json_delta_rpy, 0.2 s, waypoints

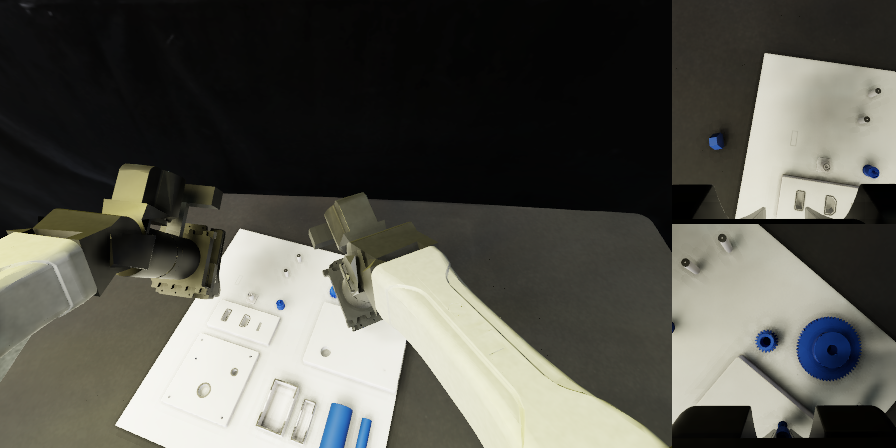R 417 -32 42, 29 16 -94, 47 -88 0, 10. L 430 223 85, 47 -3 -88, -6 -100 0, 34. Camera 198 -25 569, 62 9 -78, 10 -99 -3

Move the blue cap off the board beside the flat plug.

{"right": {"position": {"x": 0.6, "y": -7.4, "z": 40.6}, "rotation": {"roll": 0.1, "pitch": -0.6, "yaw": -1.1}, "grip": 0.00}, "left": {"position": {"x": 3.2, "y": -20.6, "z": 13.6}, "rotation": {"roll": 0.3, "pitch": 1.1, "yaw": -2.8}, "grip": 0.46}}
